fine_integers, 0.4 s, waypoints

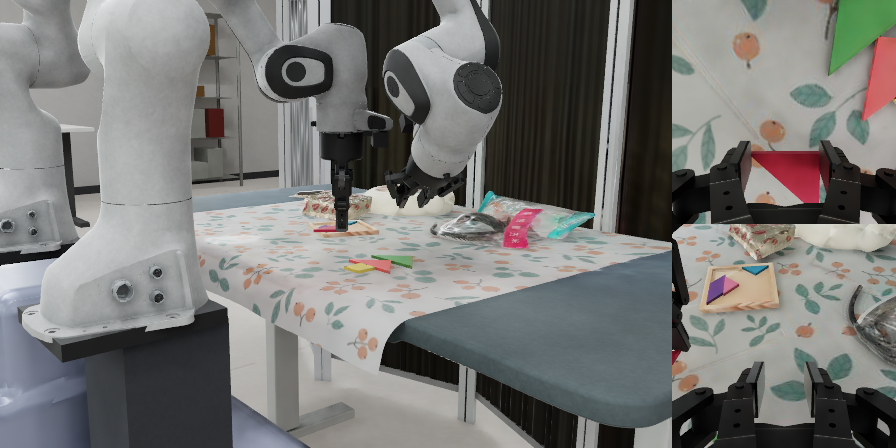R 488 -236 102, 39 72 -57, 88 -47 0, 28. L 409 -140 61, 0 0 -100, -64 -77 0, 46. Camera -347 -1045 280, 62 76 -19, 77 -63 0
48782,-23640,10199,-20881,-12479,-10866,2843,40910,-13959,6143,-29522,10684,-59,4553

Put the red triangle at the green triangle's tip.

48737,-23681,10121,-20883,-12478,-10868,2844,46351,-13747,7866,-31331,-917,-2,3577
